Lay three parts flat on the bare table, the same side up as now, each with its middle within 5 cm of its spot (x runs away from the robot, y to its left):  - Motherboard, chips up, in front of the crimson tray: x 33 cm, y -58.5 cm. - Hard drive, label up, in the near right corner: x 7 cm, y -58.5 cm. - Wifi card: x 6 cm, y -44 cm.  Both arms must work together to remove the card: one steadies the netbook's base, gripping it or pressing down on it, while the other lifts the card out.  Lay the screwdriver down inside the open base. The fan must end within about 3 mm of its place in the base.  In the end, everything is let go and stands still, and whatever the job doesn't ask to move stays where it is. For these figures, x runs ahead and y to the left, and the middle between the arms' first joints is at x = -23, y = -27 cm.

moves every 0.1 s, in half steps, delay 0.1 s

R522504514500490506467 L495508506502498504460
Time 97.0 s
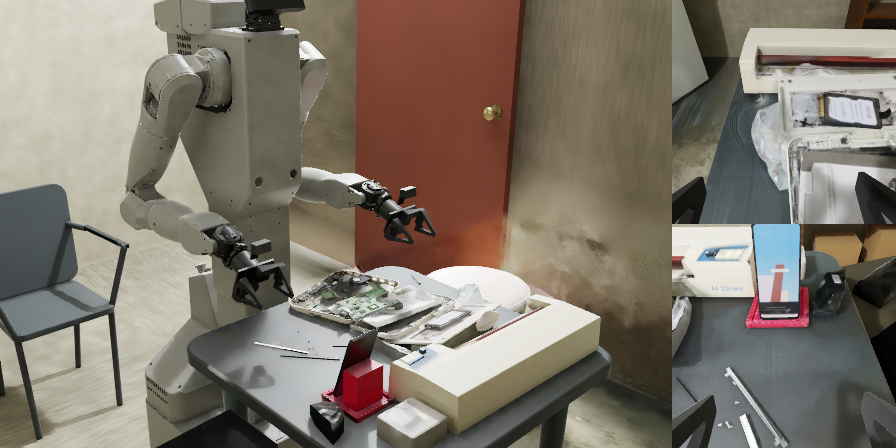C521 R466692634561540432425501434089e366677756 L561684713563533430426501433089e451678828

R546510530501478511467 L486512509502498510460
R562510539502468513480 L481518513504496514460
R559510533499468513500 L478520516504496517471
R557512532498470514500 L477518514504496517487e488492511
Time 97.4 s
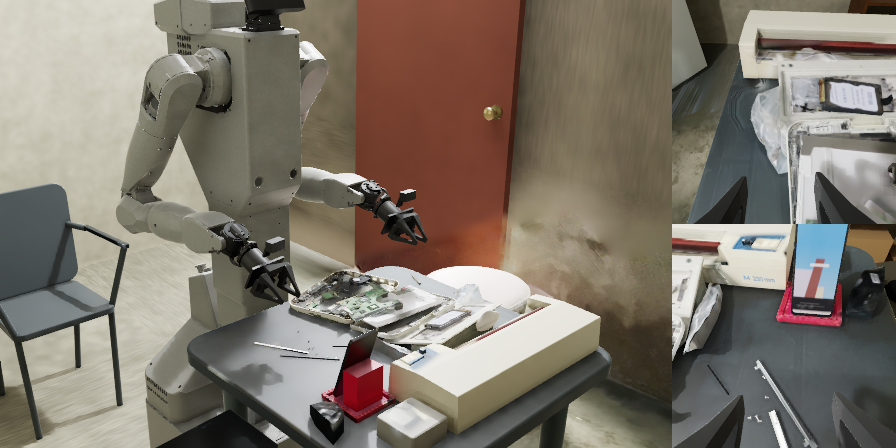C521 R475693639568544442436499424055e364678750 L559688715562540432426498432035e449677828

R559514536500470516500 L478518516504496517500e492492515
R559514536500470516500 L478518516505496515500
R557514532500470516500 L478516516502496515500
R557514532500470516500 L477516514502496515500
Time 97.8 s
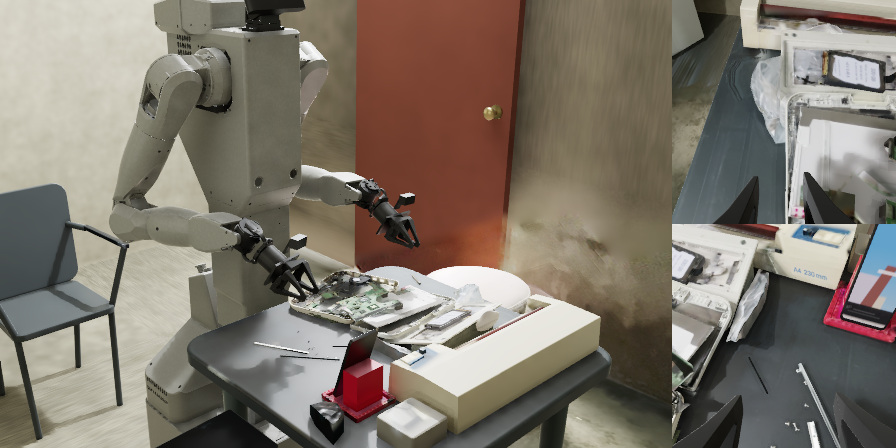C521 R489695648575552459455493411056e363680735 L555693719558550436429492430026e447676830

R557514532500468516500 L477520514504496517500e492494512
R556512531498470514500 L478520516504494517500e498494514
R556514528498470514500 L480518514504496514500
R556514531498470514500 L477518514504498514500
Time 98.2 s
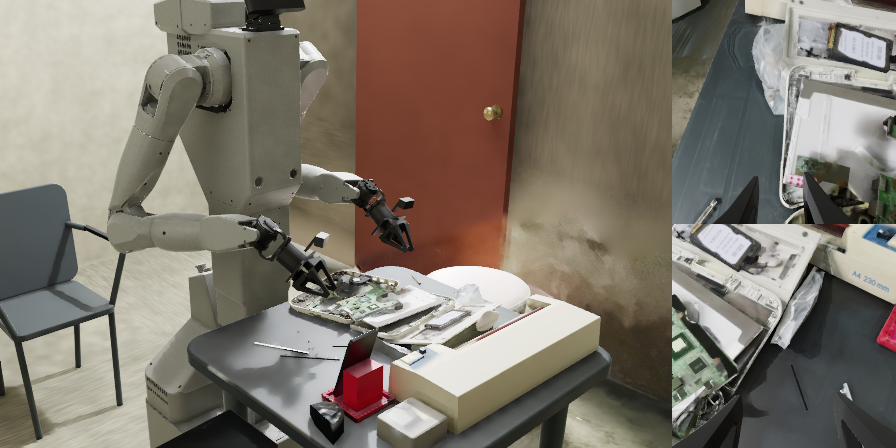C521 R501696656577559475476491403056e365682720 L552697723555558440433487427026e445674831

R557512529498470514500 L475518513504496517500
R557512526498472514500 L477518514504496517500e496494510
R557512526498470514500 L480516514504494517500e505496515
R557512526500470516500 L478518516505498515500
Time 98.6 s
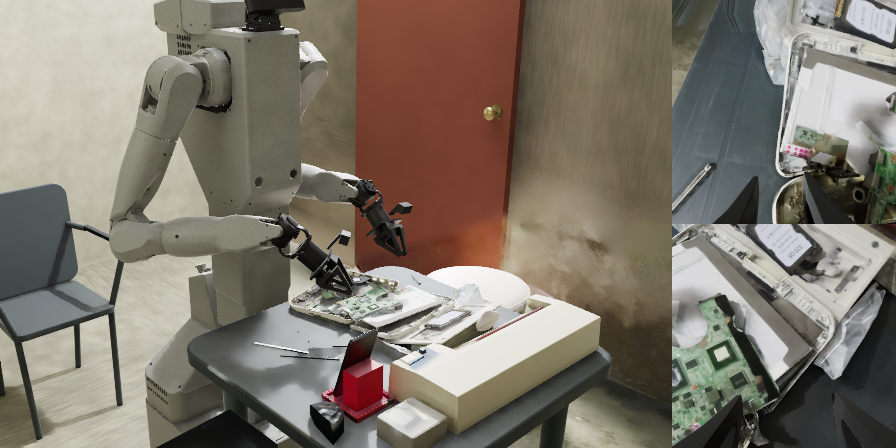C521 R511698663575565490495490401056e371682706 L548702725549565442437482425026e443674831

R555512522498472514500 L480518514505498512500
R557510521498472514500 L475518513502496515500
R557512523498472514500 L477520514504494517500e502496513
R535508509496482510500 L486510509502496510500e520496526
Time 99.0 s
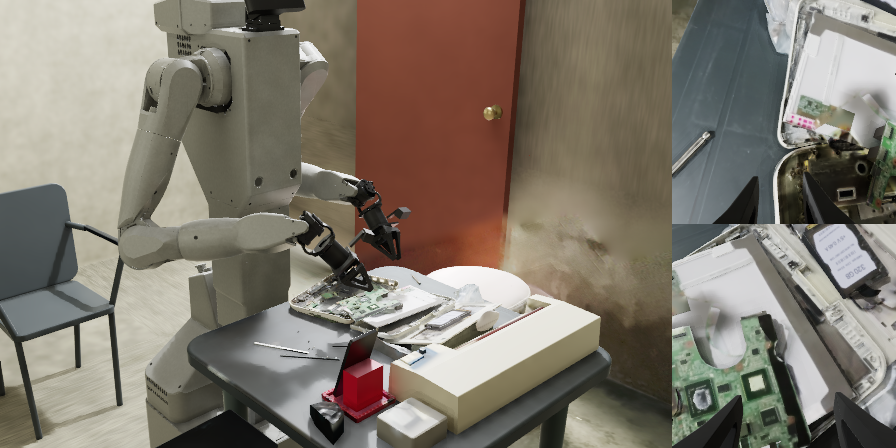C521 R523700671569572506517492402056e381681691 L544706728544572446440479423026e443673833

R531506504496486507500 L489506506502502507500
R528512511499484510500e541494475 L489508509503500508500
R530516521501482511500e545494476 L483510504502498510500e511498515
R525506508499490504500 L487506502500496506500e523496525
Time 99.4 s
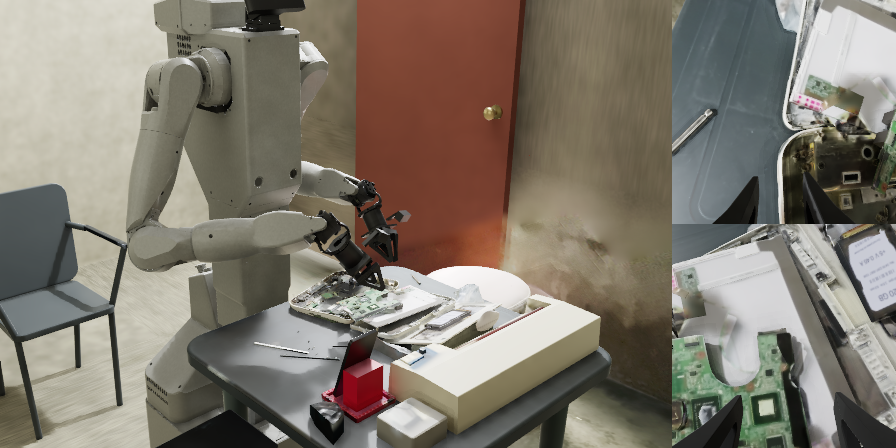C521 R529701674563576514530492405056e389679683 L542708731540576448443477421026e445672836

R522504509499492504500 L492504503502500504500
R516510512500490506500 L495504506
R516512515500490506500 L492502501499500504500e520496520
R516506506500492503500 L490502499499498504500e529496528
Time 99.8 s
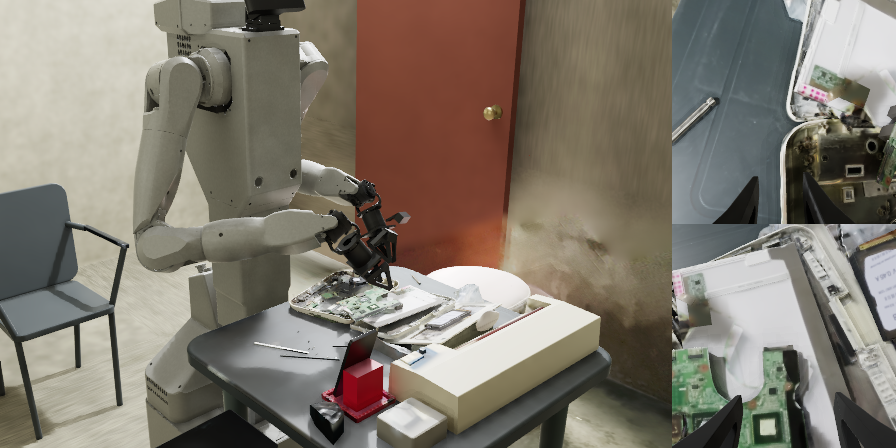C521 R533701676560578517536494407056e394678679 L541710732538578450444476421026e448672840

R513506506500494503500e520502502 L493502502
R512510511499492504500e520502507 L496502502501500501500
R514510515500492503500 L492502501e527496521
R510508509 L493502499502500504500e540494530
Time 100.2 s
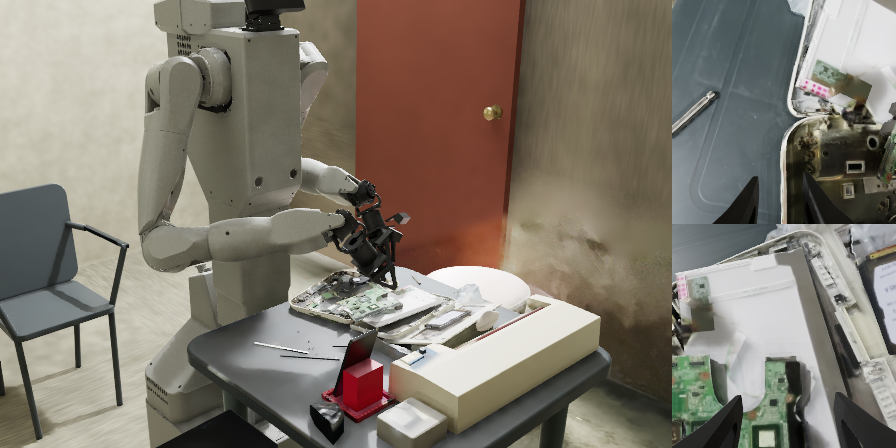C521 R536702678557580521541495409056e398678678 L540710732537579450446475420026e453671844

R506506502 L496500499
R500508503
R499508504 L498496496
R499508504 L498496496
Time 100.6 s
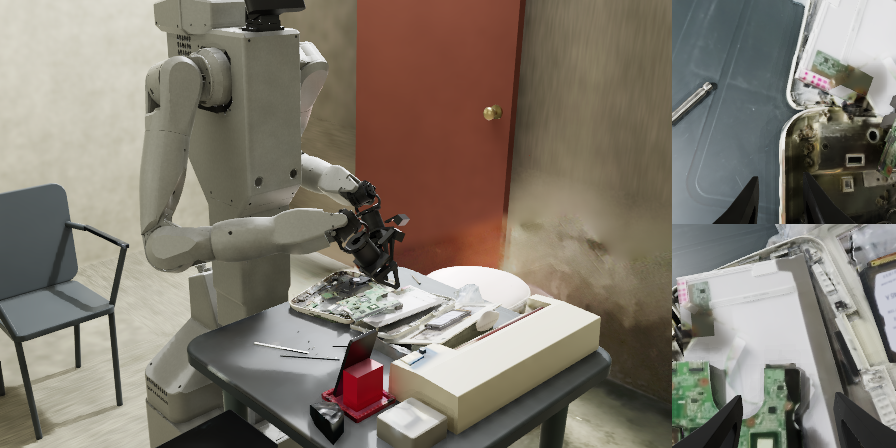C521 R536701677557579521541494409056e399678678 L540711732535580451445475420026e457670847

R499508504 L498498496
R499508504
R499504501
hold
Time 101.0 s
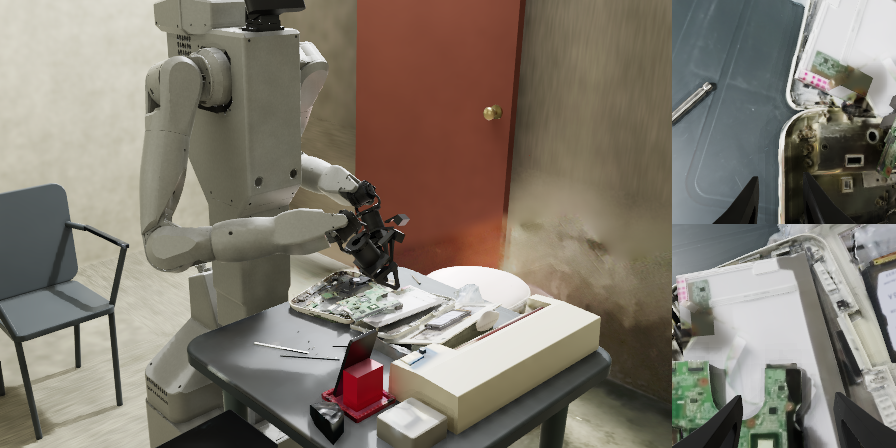C521 R536702678557580521541494409056e400678679 L540711732535580451445475420026e457670847

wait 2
R507520507 L496516496
R516538512 L492532491
R521552516501498499500 L490544491e534496519
R518556519 L493544493e544494526
R510550509 L500532500
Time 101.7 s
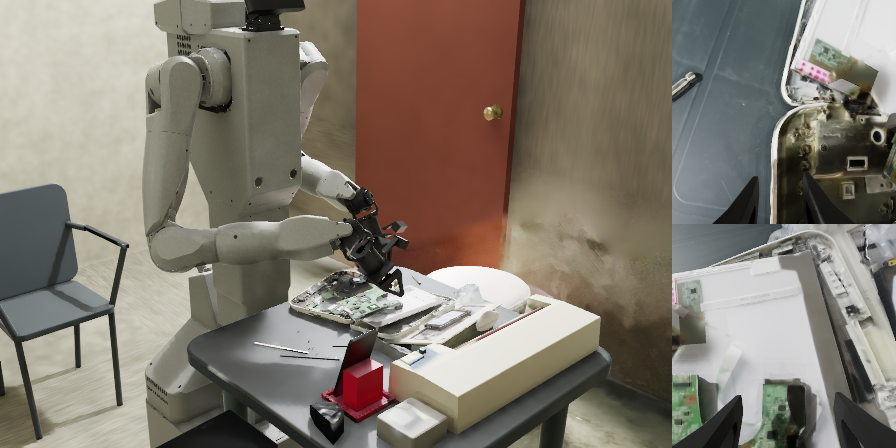C521 R540709679557579521542494410056e402679681 L537717730535579450446473420026e458670847

R504538504e507510528 L507524504
R503526500e506510527 L501516499
R502520504 L498514496e526496515
R500512503501500501460 L497510497499500499474e526494515
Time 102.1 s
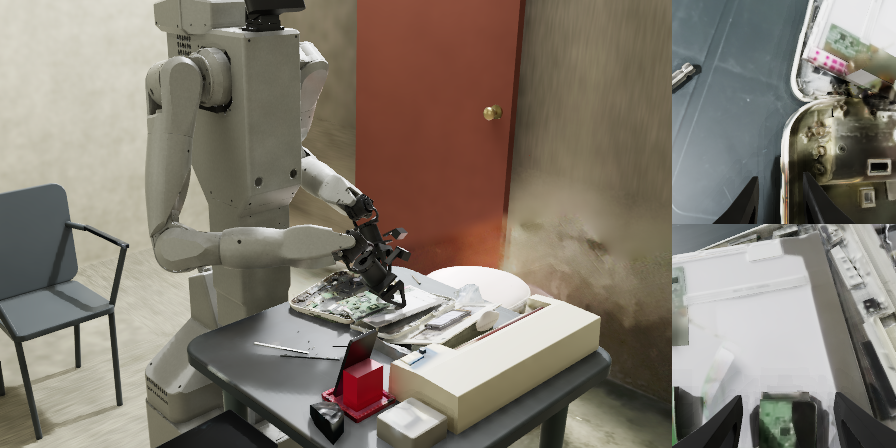C521 R541716680557579521542494410056e403681686 L538721730536579451446475420026e463670850

R499504499500500500460 L501504501500502500474
R501500499500500500460 L504502504500500500487
R500500497500502500464
R500498497500502500464
